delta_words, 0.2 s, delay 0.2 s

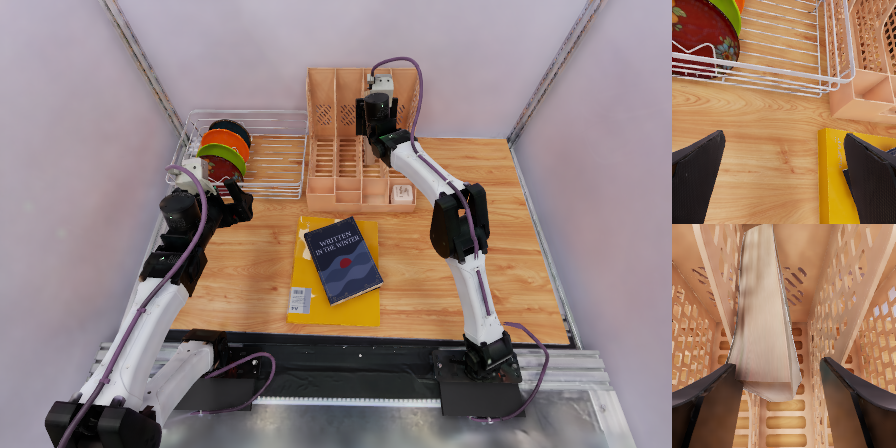R 102 661 745, 1 32 95, 100 -2 -1, 57. L -254 618 436, 8 30 95, 97 -23 -1, 84. Camera 855, -1 86 51, 100 1 0

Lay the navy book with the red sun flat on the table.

R down 1 tipaway 0 close 1 L right 0
